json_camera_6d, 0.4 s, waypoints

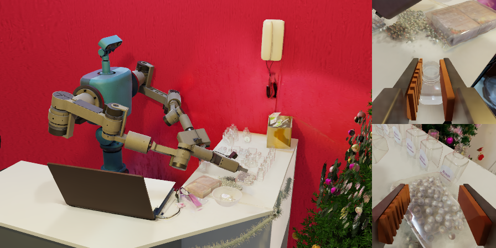R 244 195 1708, 85 35 39, 36 15 -92, 40. L 73 155 1793, 34 74 -58, -92 14 -36, 13. Camera 821, 0 -94 -34
{"right": {"position": [0.244, 0.195, 1.708], "rotation": [0.381, -0.925, -0.005, 0.356, 0.151, -0.922], "gripper": 0.040}, "left": {"position": [0.073, 0.155, 1.793], "rotation": [0.182, -0.655, -0.734, -0.923, 0.143, -0.357], "gripper": 0.013}}

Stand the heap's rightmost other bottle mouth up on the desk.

{"right": {"position": [0.244, 0.195, 1.708], "rotation": [0.381, -0.924, -0.005, 0.356, 0.152, -0.922], "gripper": 0.038}, "left": {"position": [0.073, 0.159, 1.793], "rotation": [0.186, -0.655, -0.732, -0.922, 0.141, -0.361], "gripper": 0.010}}
